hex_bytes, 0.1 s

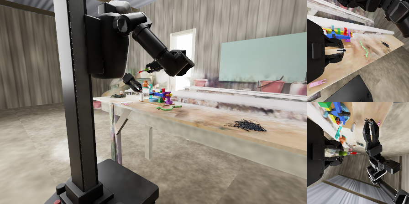R -52 -33 1304, -64 23 73, -33 -95 1, 19. L -104 131 1232, 74 64 -19, -65 63 -42, 18. Camera 258, 0 18 98, 100 0 0

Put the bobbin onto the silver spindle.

7EC8087FD7FA7F4803F267FD7F77C97EE7DE8B6F54
